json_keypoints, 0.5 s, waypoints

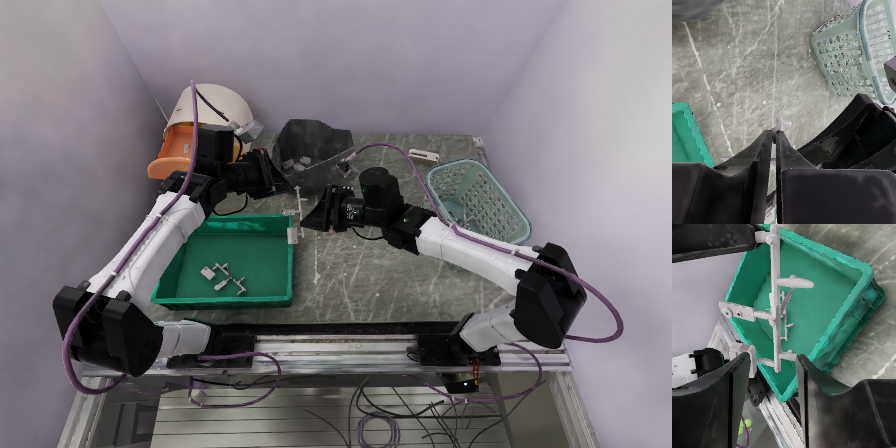R 256 65 225, 36 86 -37, 48 -51 -72, 41. L 326 119 263, 56 -66 -51, -24 -71 66, 7. Camera -125 37 852, 51 -4 -86, -1 -100 4
{"right": {"points": [213.1, -37.5, 268.5, 241.9, 80.8, 246.3, 270.9, 49.9, 202.7]}, "left": {"points": [258.9, 198.1, 324.0, 322.7, 109.7, 272.0, 329.1, 129.1, 254.0]}}

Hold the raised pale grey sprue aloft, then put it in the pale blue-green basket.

{"right": {"points": [223.2, -12.4, 255.5, 253.4, 105.9, 234.2, 282.6, 74.4, 190.1]}, "left": {"points": [258.7, 197.9, 322.6, 322.7, 112.0, 267.7, 327.3, 126.3, 254.4]}}
